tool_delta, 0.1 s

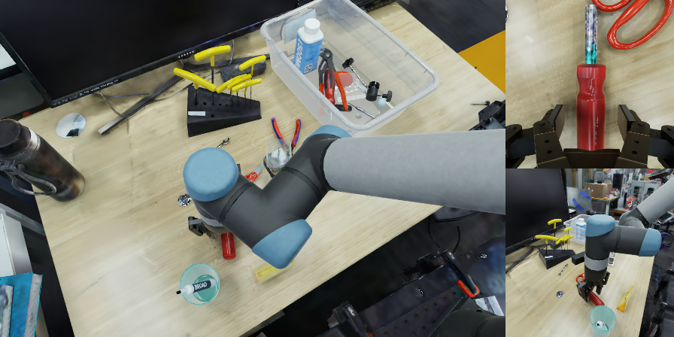R -61 686 199, 0 100 0, 99 0 13, 51. Camera 715, -1 89 46, 100 1 0

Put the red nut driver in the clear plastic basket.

R500500503500500500478
